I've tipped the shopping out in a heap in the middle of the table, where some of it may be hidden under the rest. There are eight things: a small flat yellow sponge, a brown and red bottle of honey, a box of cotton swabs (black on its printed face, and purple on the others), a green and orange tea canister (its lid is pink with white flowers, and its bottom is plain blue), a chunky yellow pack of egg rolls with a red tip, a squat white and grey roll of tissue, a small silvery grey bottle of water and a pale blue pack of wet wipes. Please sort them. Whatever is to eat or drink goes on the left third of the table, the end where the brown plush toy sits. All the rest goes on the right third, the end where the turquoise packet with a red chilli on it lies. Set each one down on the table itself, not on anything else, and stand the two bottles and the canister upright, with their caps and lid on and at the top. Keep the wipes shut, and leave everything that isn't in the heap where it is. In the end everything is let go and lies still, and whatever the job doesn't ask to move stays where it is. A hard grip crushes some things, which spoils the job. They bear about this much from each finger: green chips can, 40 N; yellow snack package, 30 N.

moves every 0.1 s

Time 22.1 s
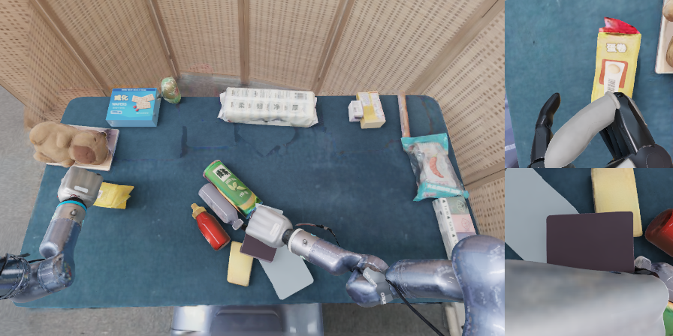C569 R510696274497597474405505530076e581593247 L388683296473595485507517598083e411576247

R500500499500500500460
R500495500
R500490500
R499481500
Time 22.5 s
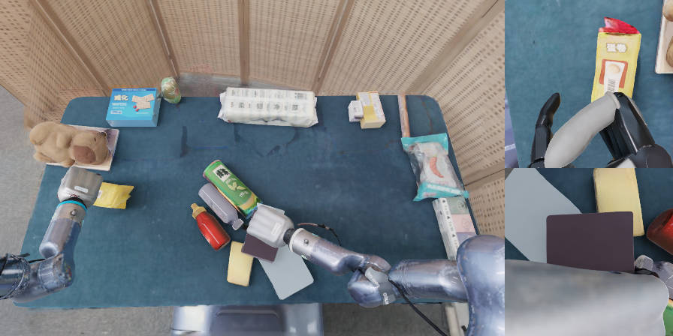C569 R511695273498596474405506531076e582592247 L388683296473595485507517598083e411576247

R497474500
R496469501
R496469499
R496481499
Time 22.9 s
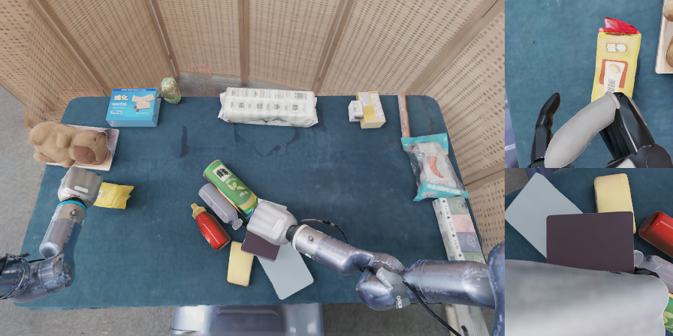C569 R511684274498597474405506531076e582582245 L388683296473595485507517598083e411576247

R496492499
R498498499
R498498500
R498498501
R498498501
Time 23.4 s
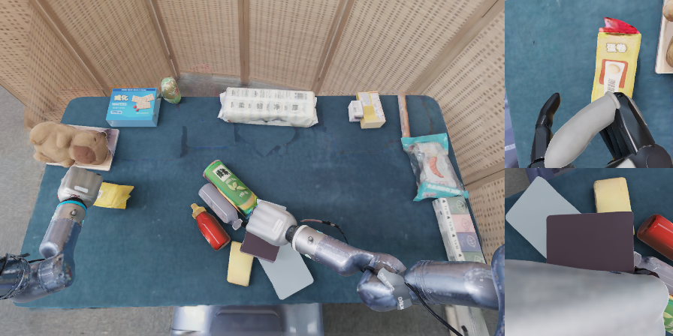C569 R510683273497596474405506530076e582580245 L388683296473595485507517598083e411576247

R498498501
R499498501
hold
hold
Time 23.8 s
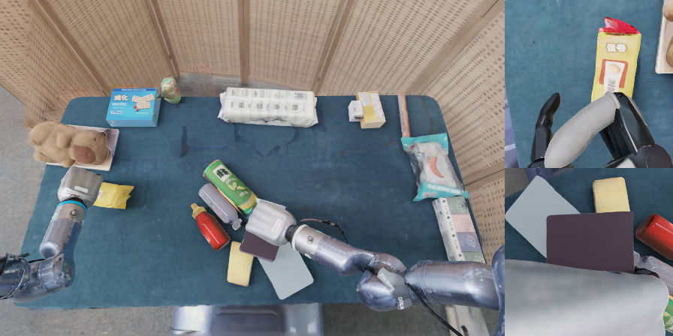C569 R510683274497597474405505530076e583581245 L388683296473595485507517598083e411576247

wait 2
R515504495500507501490
R531507490500513501490
R550513481499521500490
R557514478500525501490
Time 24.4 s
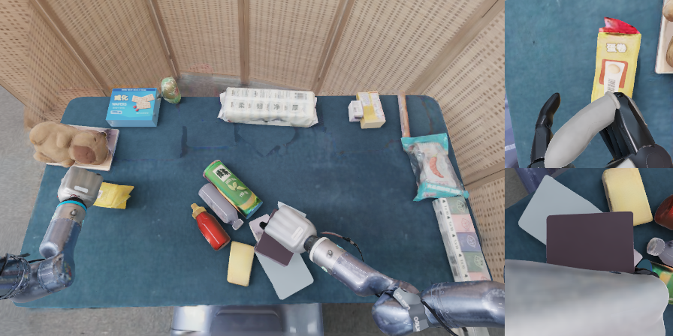C569 R524686270491597478413504550076e590585240 L388683296473595485507517598083e411576247

R562515475499527502490
R563515476499527501490
R564515477500527501490
R563515477500527501490
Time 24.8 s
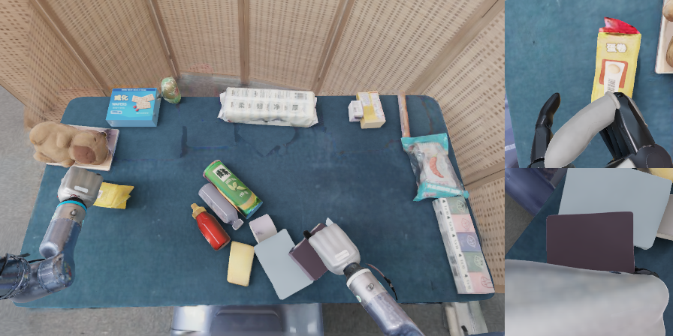C569 R549691261481597483438502578076e603595227 L388683296473595485507517598083e411576247

R565516477500528500490
R565515478500528500490
R564516478500527500490
R565515479501526500490
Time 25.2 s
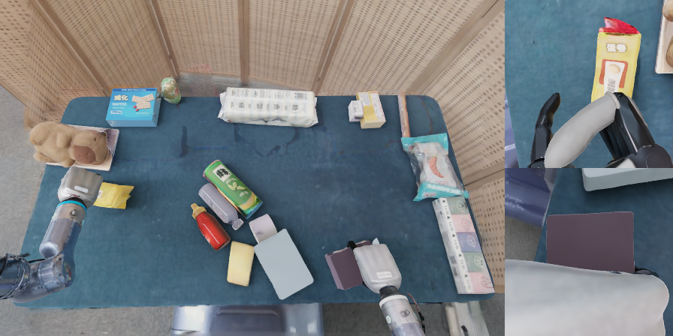C569 R571696254475596491468501595076e610602213 L388683296473595485507517598083e411576247

R562517479501525500490
R560518480500524499490
R543523486500518499490
R529526492501511499490
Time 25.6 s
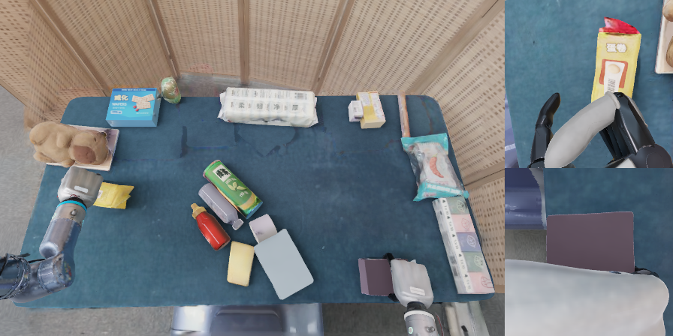C569 R595705246473596500502500600076e612608202 L388683296473595485507517598083e411576247

R513524497501505500490
R508520498
R502511500500500499526
R501505499499500499526
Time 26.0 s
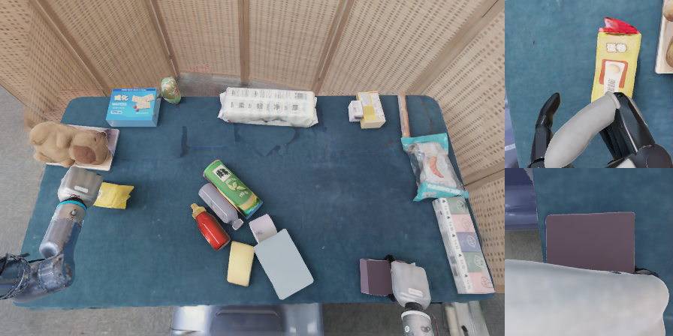C569 R597711246474597502505500600081e611614201 L388683296473595485507517598083e411576247

R499502499499500500521
R499501500500500500506
hold
hold
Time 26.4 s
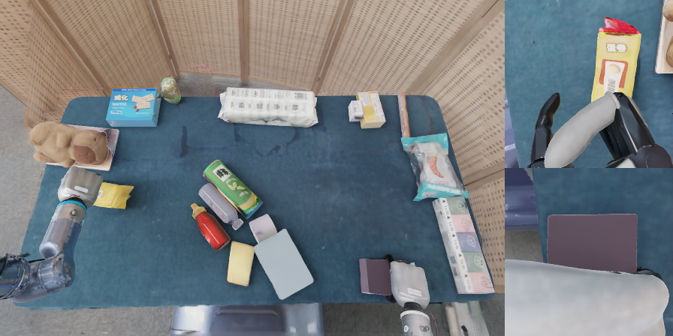C569 R597712246474596501505500600089e611614201 L388683296473595485507517598083e411576247

hold
hold
R503485500
R506470500
R500463501500494501500
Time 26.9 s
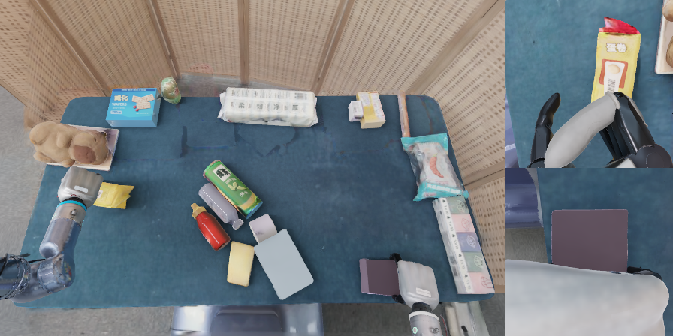C569 R599704246475597502503499600089e613607201 L388683296473595485507517598083e411576247

R491465500499489501500
R477480502499480500500
R464493504499473501500
R460501503498469500500
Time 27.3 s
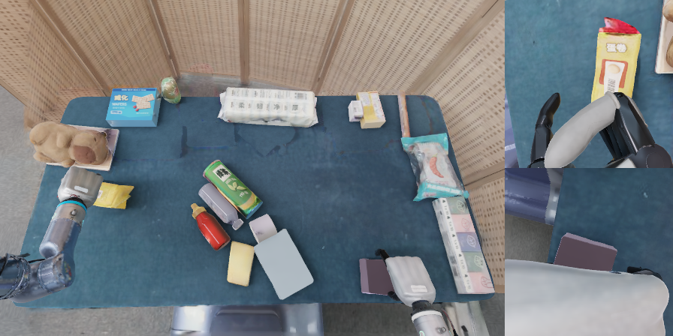C569 R587696249474596494472499596089e613596206 L388683296473595485507517598083e411576247

R465500504499469499500
R464500505499469499500
R466500506499470498500
R464500507500469499500
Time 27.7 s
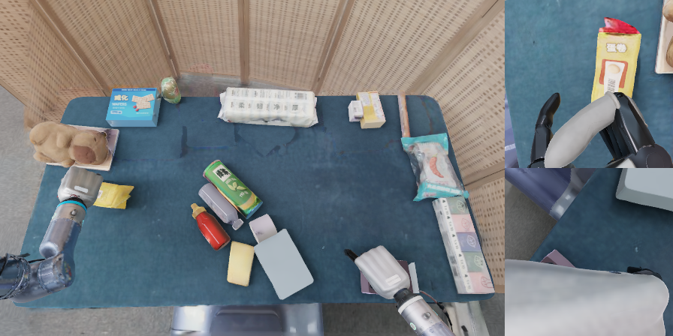C569 R570695251479596483433499574089e610592216 L388683296473595485507517598083e411576247

R463499508500469499500
R465500508500469498500
R464499508500469499500
R465500509500469499500
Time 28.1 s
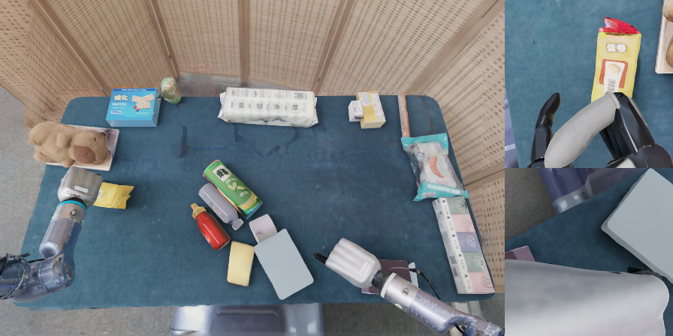C569 R554694253488596475407498538089e602589229 L388683296473595485507517598083e411576247

R464500510501469498500
R463499511502469498500
R463498511501469499500
R463498512501469500500
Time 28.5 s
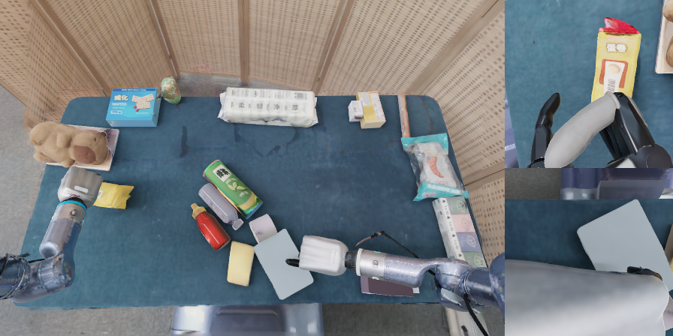C569 R538693256500596472400499494089e589589242 L388683296473595485507517598083e411576247

R463498513502469500500
R466504511502471499500
R468508510502473499500
R483516505502483500500
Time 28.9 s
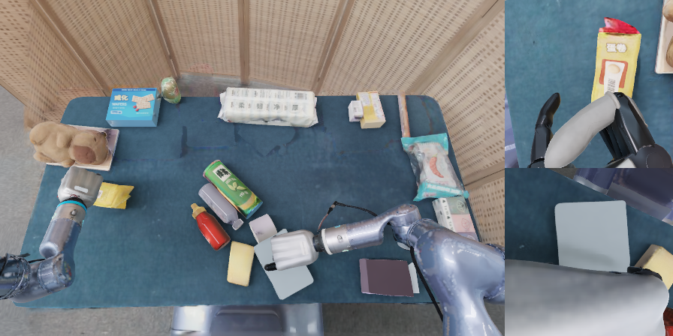C569 R524695258510596475410498456089e573595251 L388683296473595485507517598083e411576247

R495520503502492500500
R502514499
R501504500
hold
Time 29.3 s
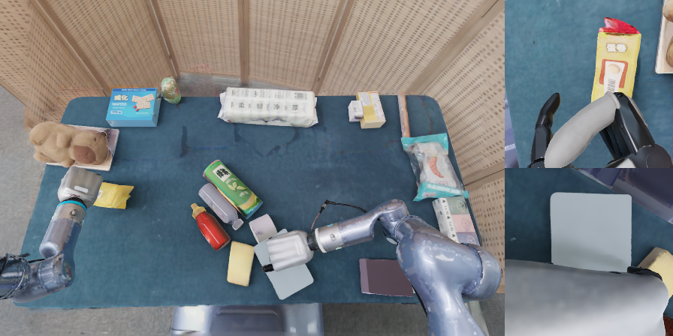C569 R523700258512596477412499452089e571601251 L388683296473595485507517598084e411576247

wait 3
R501503499
R502506499500501500500
R502507498
R501507499
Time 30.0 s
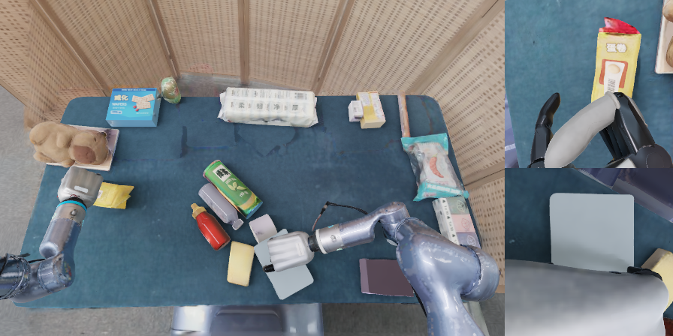C569 R524702258512596476412499453089e571602251 L388683296473595485507517598084e411576247

R501508499
R501507499
R502507499
R501507498
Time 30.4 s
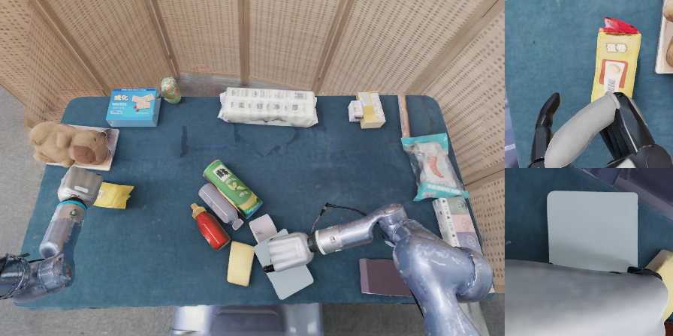C569 R524704258512596476412499453089e571604250 L388683296473595485507517598084e411576247

R501507498
R502507498
R502508498
R502507498
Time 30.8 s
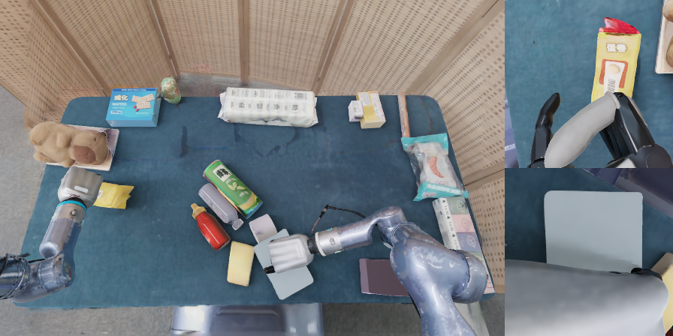C569 R524707257512596476412499453089e572608250 L388683296473595485507517598084e411576247

R501507498
R501508498
R501507498
R501504499
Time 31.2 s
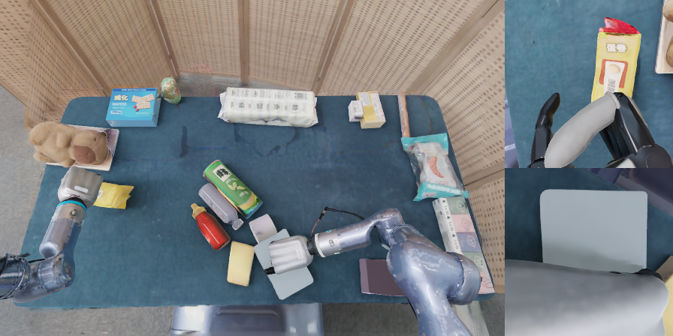C569 R525710257512597477412499453089e572610249 L388683296473595485507517598084e411576247

hold
hold
hold
R500501498500500500460
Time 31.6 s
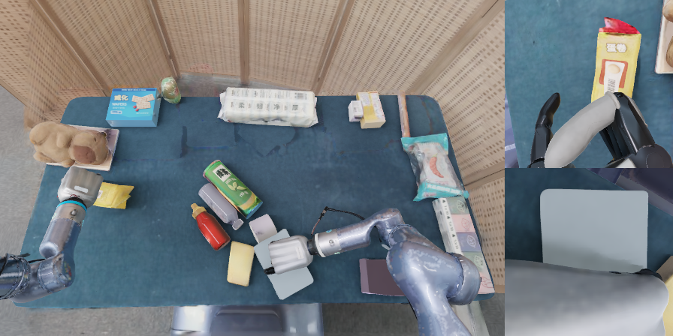C569 R525710257512597477412499453089e572610249 L388683296473595485507517598084e411576247

R500501498501500500460
R500501498500500500460
R500501499500500499460
R500501499500500500460
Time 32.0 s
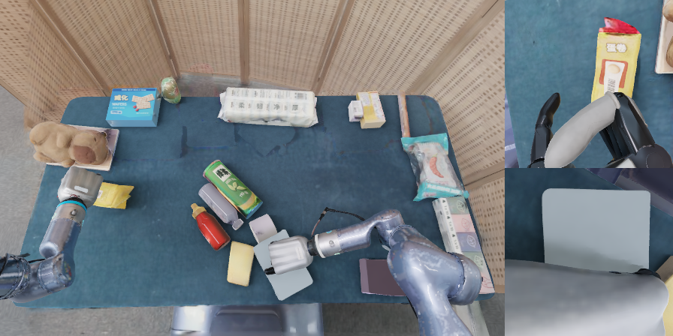C569 R525710256511597477412499453081e572610249 L388683296473595485507517598084e411576247

R501501499500500500460
R500496499
R500491499
R499481500
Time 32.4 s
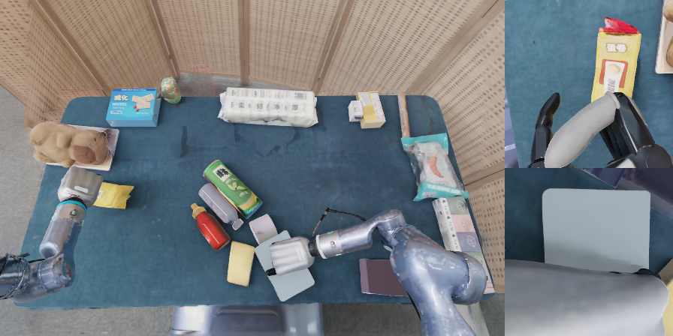C569 R526708256513596477412501453081e572607249 L388683296473595485507517598084e411576247

R497473501
R496469500
R495468499
R495479499
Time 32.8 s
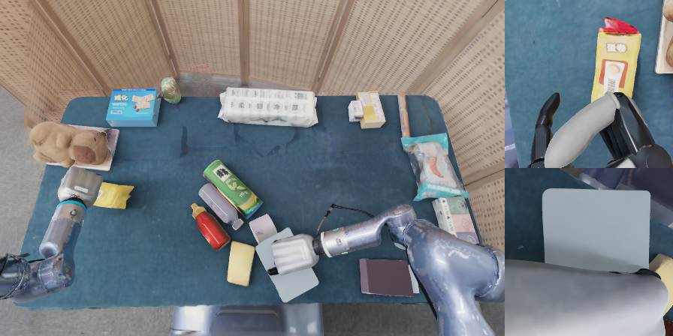C569 R526698256513596477412501453081e573597251 L388683296473595485507517598084e411576247

R495491499
R496497500
R497496501
R497496501
R497496501
